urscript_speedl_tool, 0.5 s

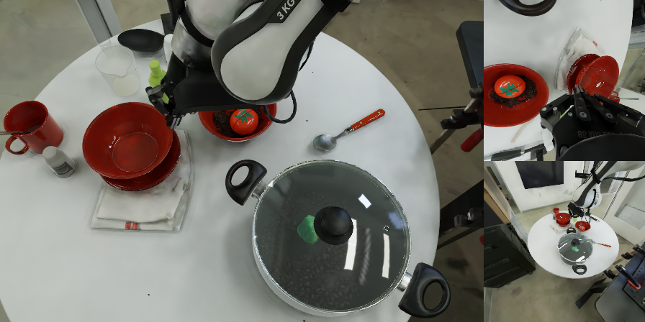R -139 554 368, -40 90 -16, -84 -43 -34, 1. Camera 667, -2 89 46, 100 2 0

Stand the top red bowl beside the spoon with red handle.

speedl(in_tool([0.001, 0.000, -0.001, 0.00, 0.00, 0.00]), a=5)
rq_move(254)
